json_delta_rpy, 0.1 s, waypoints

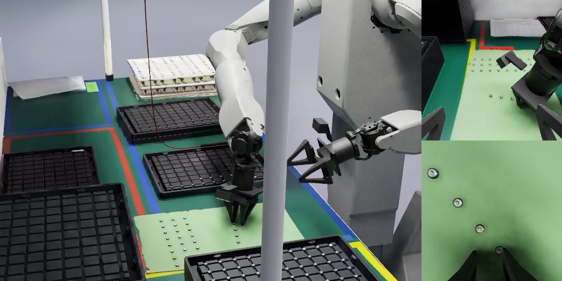R 455 182 18, 14 14 -98, 68 -73 -1, 26. L 334 270 190, 95 -2 -32, -2 -100 0, 89. Camera 916 1650 891, -23 -89 -39, -97 25 0

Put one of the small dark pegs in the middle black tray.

{"right": {"position": {"x": 6.8, "y": -4.3, "z": 4.7}, "rotation": {"roll": -0.1, "pitch": 0.0, "yaw": 0.0}, "grip": 0.31}, "left": {"position": {"x": 0.8, "y": 1.6, "z": 2.0}, "rotation": {"roll": 0.2, "pitch": -0.1, "yaw": 0.1}}}
